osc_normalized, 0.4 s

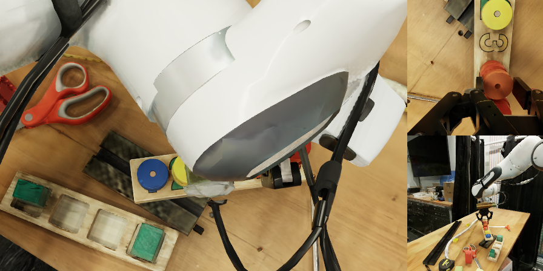R 616 -86 75, -12 -1 -99, 66 75 -8, 35. Camera 461 -134 677, 20 17 -96, 64 -76 0

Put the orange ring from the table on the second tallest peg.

[0.000, 0.000, 0.000, 0.000, 0.000, 0.000, 0.43]
